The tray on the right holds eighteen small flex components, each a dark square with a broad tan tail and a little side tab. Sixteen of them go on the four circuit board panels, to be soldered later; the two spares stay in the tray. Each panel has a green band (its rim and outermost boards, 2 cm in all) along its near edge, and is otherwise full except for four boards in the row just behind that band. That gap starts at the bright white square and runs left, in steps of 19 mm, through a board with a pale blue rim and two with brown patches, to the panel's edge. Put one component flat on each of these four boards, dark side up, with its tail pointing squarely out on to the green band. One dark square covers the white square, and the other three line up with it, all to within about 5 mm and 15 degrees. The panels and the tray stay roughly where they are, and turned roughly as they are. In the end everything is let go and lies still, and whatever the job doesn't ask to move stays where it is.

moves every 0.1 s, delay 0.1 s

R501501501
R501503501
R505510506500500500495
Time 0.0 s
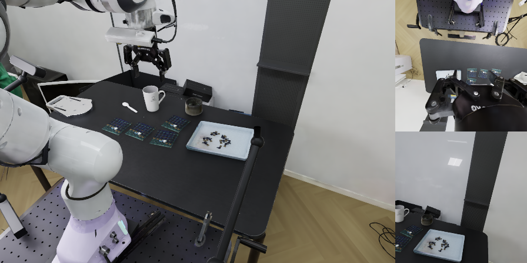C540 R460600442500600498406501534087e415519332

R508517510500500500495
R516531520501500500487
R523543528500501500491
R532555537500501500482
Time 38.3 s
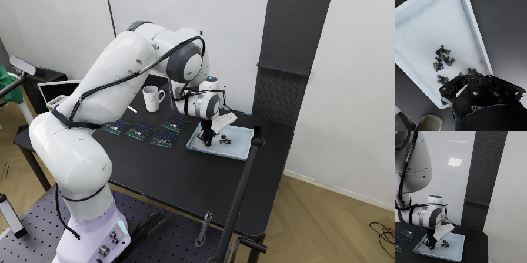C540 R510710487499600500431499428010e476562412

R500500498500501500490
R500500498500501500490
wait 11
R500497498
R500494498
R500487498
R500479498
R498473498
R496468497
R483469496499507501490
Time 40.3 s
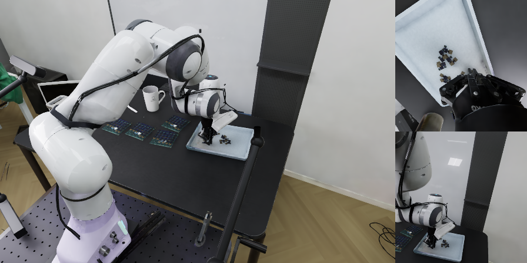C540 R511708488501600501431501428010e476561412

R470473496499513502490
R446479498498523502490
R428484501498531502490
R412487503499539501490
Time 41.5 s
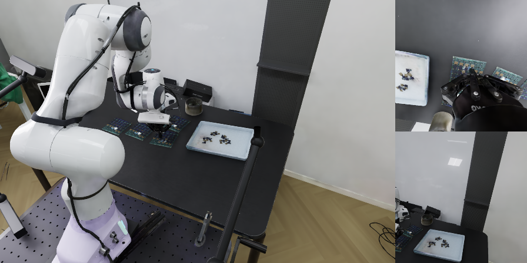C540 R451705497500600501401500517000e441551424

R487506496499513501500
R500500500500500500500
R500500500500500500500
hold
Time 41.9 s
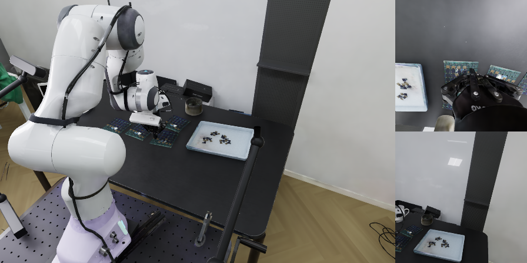C540 R446706497501600502404501527000e437551425

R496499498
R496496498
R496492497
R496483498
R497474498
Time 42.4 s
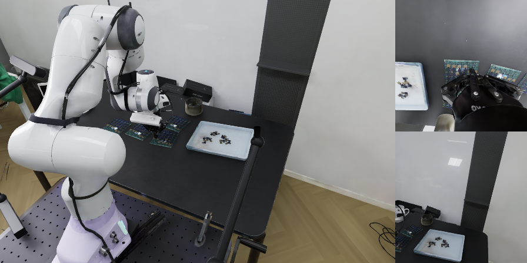C540 R447706498501600502404501527000e437551425

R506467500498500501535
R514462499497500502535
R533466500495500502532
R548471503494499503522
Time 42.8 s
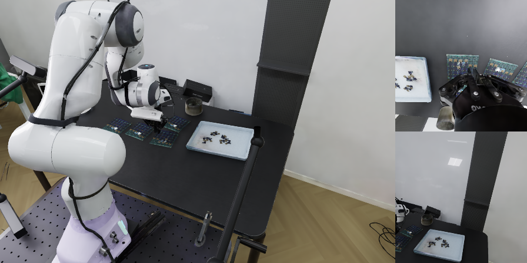C540 R450699501502600505404501527017e438548423

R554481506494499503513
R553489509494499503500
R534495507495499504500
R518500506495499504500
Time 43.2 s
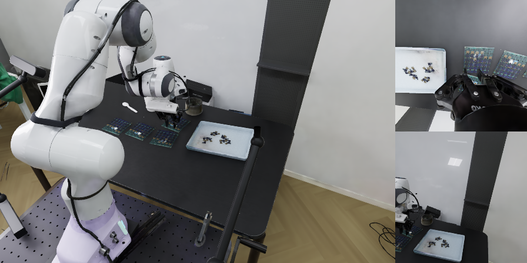C540 R468693503503600502404502528035e444547420

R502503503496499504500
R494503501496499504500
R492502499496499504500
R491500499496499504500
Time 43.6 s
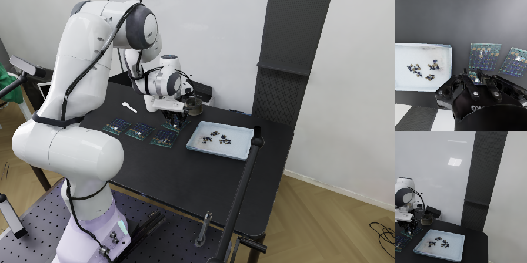C540 R472693504503600502404502528035e447549421

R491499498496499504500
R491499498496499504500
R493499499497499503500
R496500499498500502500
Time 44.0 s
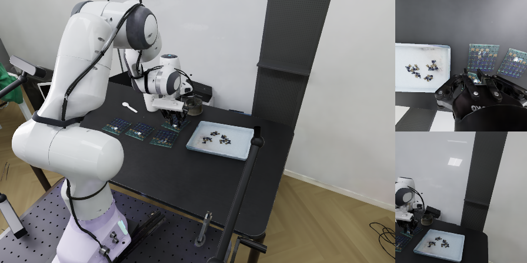C540 R471693504501600500404501527035e447549421

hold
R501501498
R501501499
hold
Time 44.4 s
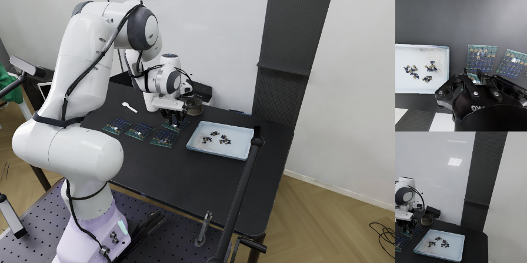C540 R470693504500600498404500527035e447549421

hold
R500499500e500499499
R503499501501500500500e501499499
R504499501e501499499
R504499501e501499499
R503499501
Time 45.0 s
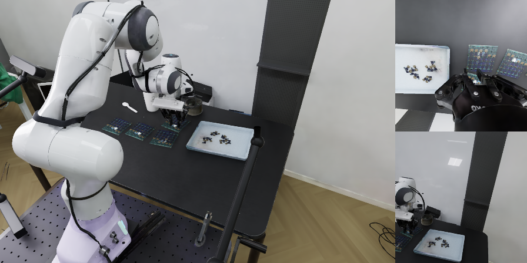C540 R471693504499600499404500527035e447549421

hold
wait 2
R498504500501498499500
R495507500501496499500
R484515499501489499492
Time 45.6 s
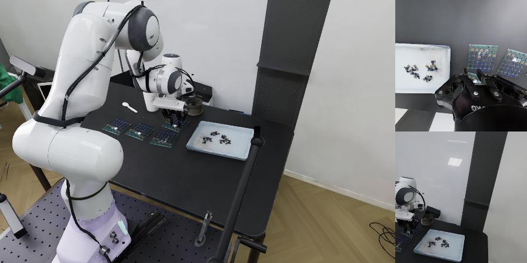C540 R471693504499600499403499526035e448550421

R474521498501482499492
R469526498502477499494
R468528497502476498500
R477524497502482498500
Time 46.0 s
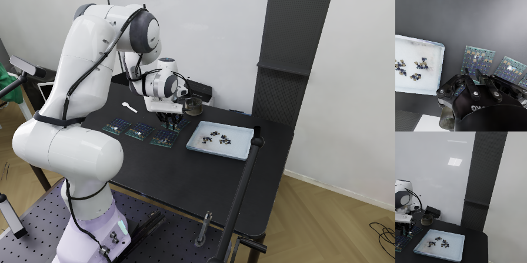C540 R463698504498600498401498510026e447552423

R487519497502488497500
R496512499502493497500
R500507499502496497500
R502504500502497497500
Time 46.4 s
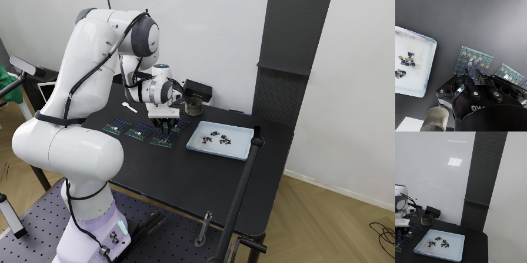C540 R458704503498600498400498499026e447555425

R502503500502498497500
R502502500502498497500
R502502500501498498500
R502502500501498498500
R502502500501498498500
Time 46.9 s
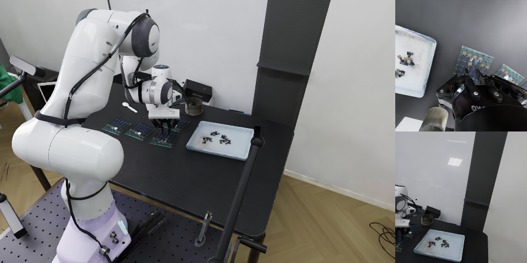C540 R458705503498600499400498498026e447555425

R502502500501499498500
R501501499
R501501499
hold
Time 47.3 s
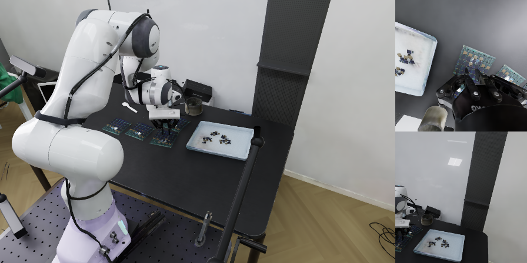C540 R459705503499600499400499496026e447555425

hold
hold
hold
hold
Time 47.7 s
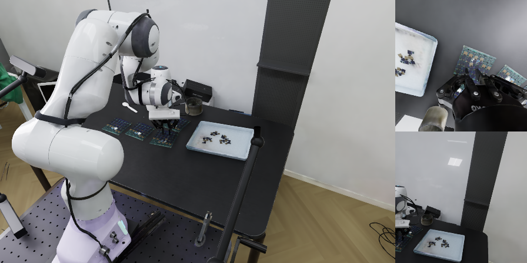C540 R459705503499600499400499496026e447555425

hold
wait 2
R500505499e499503502
R500516499e496510507
R499522499e495515510
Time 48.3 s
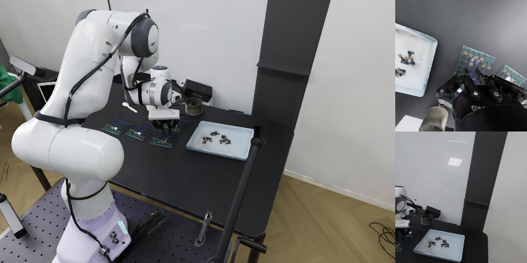C540 R459706503500600499400500497026e446556426

R498520500e496514509
R497514502
R498507505
R499503506
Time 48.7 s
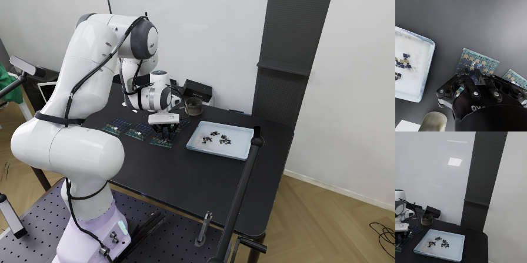C540 R459710502501600499400501497026e445558427

R500502506
R500502504
R500502501
hold
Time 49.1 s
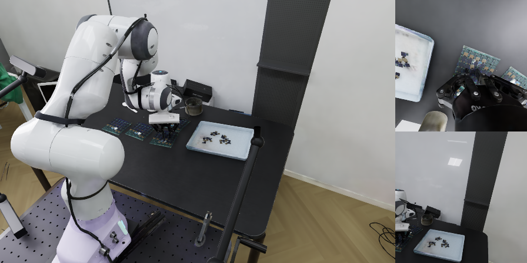C540 R459711503500600500400500497026e445559428

R499501498
R499501498
R499501498
R499501498
R499501498
R499501498
R499501498
R499501498
R499502498e499500500
R499502498e499501501
R500503498e500501501
R500503498e500501501
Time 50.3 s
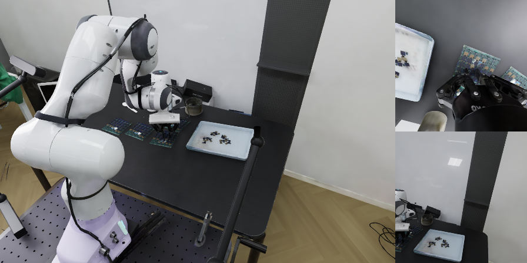C540 R459711503500600500400500497026e445559428

R500503498
R500503498
R500503498
R500503498
R500503498
R500503498
R500503498
R500503498
R500503498
R500503498
R500503498
R500503498
R500503498
R500501498500500500473
R500499498500500500473
R499500498500500500476
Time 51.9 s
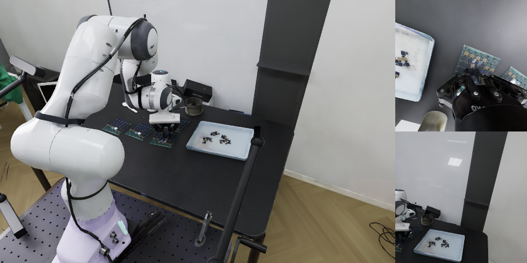C540 R459711503500600500400500497020e445559428

R497500498500500500483
R497500498500500500483
R497500498500500500483
R497500498
R497500498
R497500498
R497500498
R497500498
R497500498
R498500498
R498500498
R498500498
R498500498
R498500498
R498498498
R498497498
R498494498
R498492498
R497489498
R496487497500502500490
R487486495500510500490
R480486492500517500490
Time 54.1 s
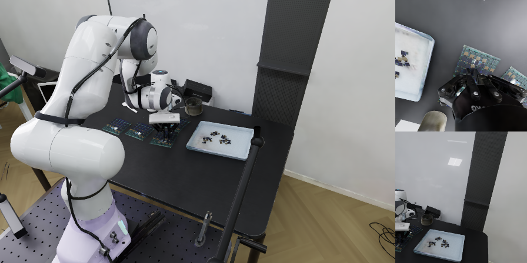C540 R458710503500600499400500497016e444559428

R473487490500524500490
R469488488501528499490
R476488490501524499490
R485489493502518499490
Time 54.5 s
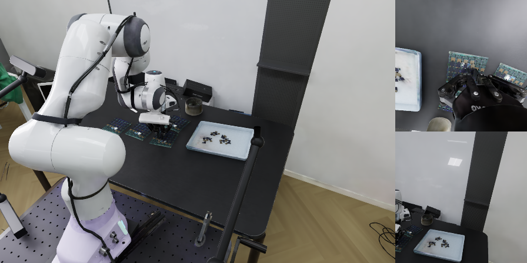C540 R450710501499600498402499518016e439558428

R495489496503511499490
R502488499503507499490
R505488500503504499490
R505488501503503499490
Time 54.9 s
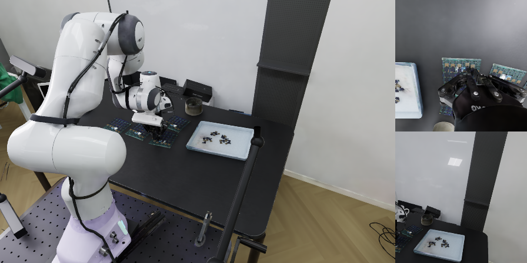C540 R446711500499600497404500528016e436557428

R505488501503503499490
R505488501503503499490
R504488501503502499490
R503489502
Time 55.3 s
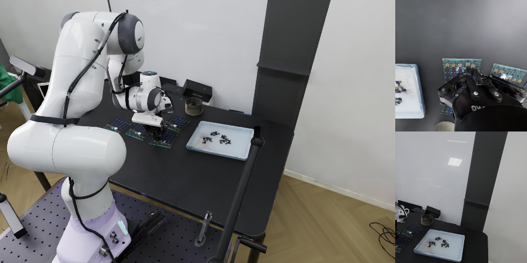C540 R447710499499600498405500530016e436556428

R501492502
R500495502
hold
R500502501
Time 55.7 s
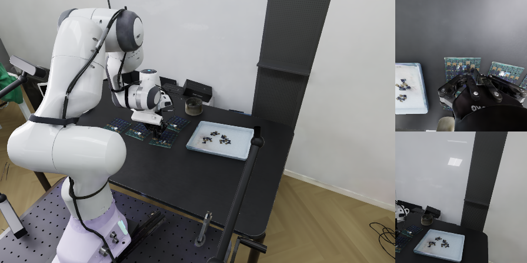C540 R447707500500600500405500531016e436554427

R500503501
R500503501
R500503502
R500503502
R500503502
R500503502
R500503502
R500502502
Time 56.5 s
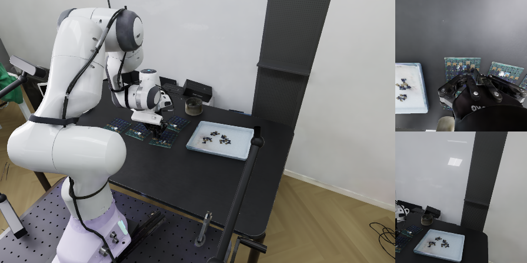C540 R447707499500600500405500530016e436554427

R500502502
R500502502
R500501502
R500501502
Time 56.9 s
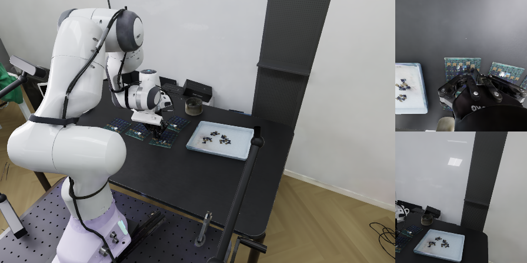C540 R447707499500600500405500530016e436554427

hold
hold
hold
hold
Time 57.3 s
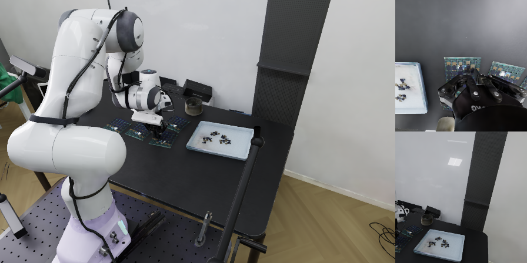C540 R447708500500600500405500530016e436554427

hold
R499501499e499501501
R496505498e498503502
R495507497e497504503
R496506498e497504503
R497504499
R499502500
hold
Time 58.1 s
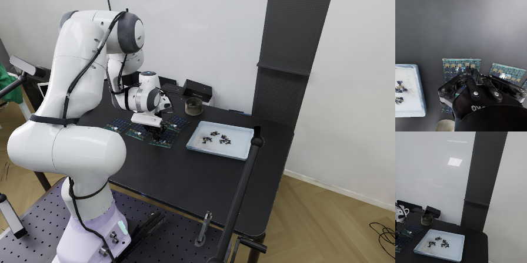C540 R447710499499600500405500530016e436555428

hold
hold
hold
hold
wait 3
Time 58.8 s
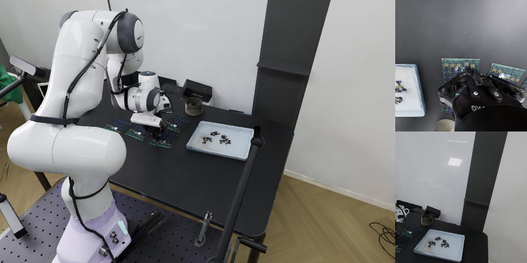C540 R446710500499600500405499530016e436555428

hold
hold
hold
hold
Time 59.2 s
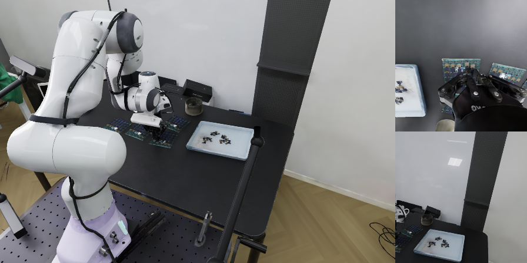C540 R446710499500600500405500531016e435555428

hold
Re499500500
R499500500e500500500
Re501500500
Re501500500
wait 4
R500500499500500500518
R500500499500500500518
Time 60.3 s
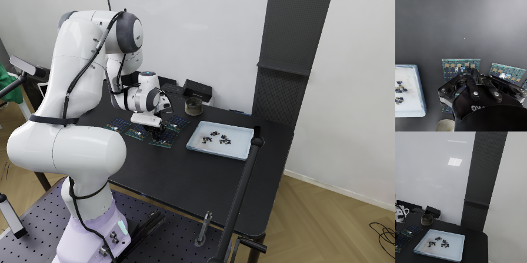C540 R446710499500600500405500531016e435555428

R500500499500500500518
R500500499500500500510
hold
hold
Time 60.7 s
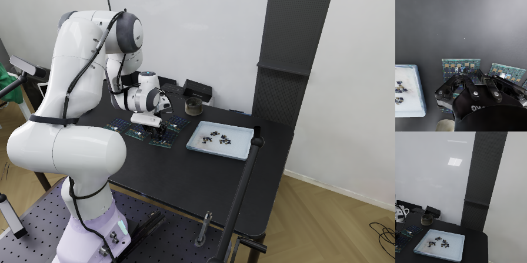C540 R446710499500600500405500531034e435555428

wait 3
R500499495
R501498490
R502497478500500500486
R503496468500500500486
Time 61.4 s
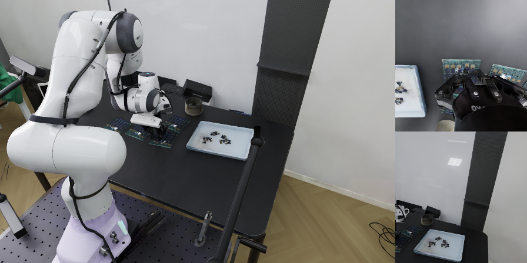C540 R446710498500600500405500530033e435555428

R502493470500500500489
R501492472
R499494480
R500495487
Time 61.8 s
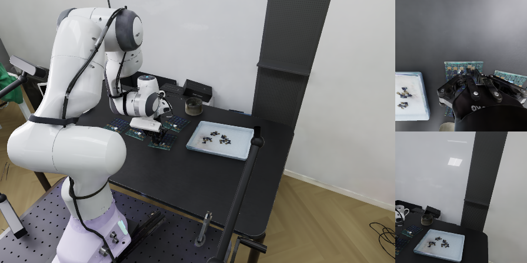C540 R447711493501600501405500531020e436553426

R500496491
R500496493
R500496494
R500496494
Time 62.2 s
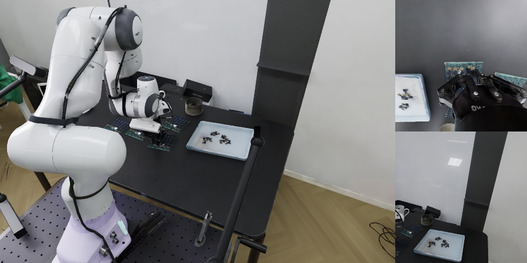C540 R447711491501600501405500531020e436553426

R500496494
R500496494
R500496496
R501496498
R500497500
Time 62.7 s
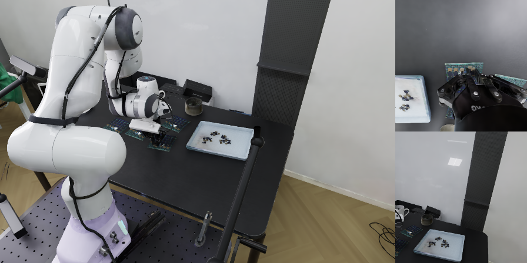C540 R447710490500600500405500531020e436552426

R500498501
R500499502
hold
hold
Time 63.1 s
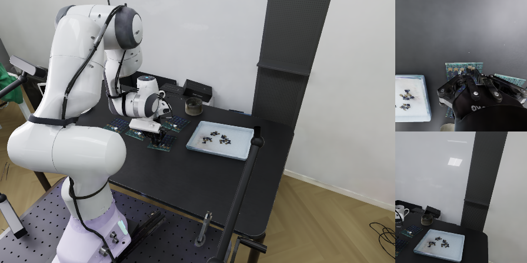C540 R447710490500600500405500530020e436551425

hold
R500498501
R500495501
R500490500
R500487500
R500487496499500500540
R500489492498500500540
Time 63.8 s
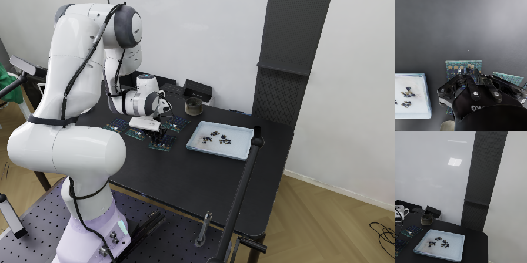C540 R447707491500600501405500530022e436550424

R502493482498500500540
R503496473498500500536
R504500466499500500526
R505503464500500500517
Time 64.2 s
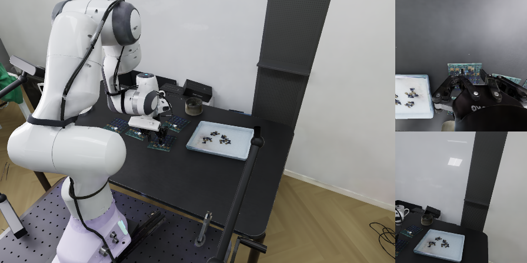C540 R447706486500600499405500530056e436548422

R504506473501500500508
R502509481
R501509492
R500509498
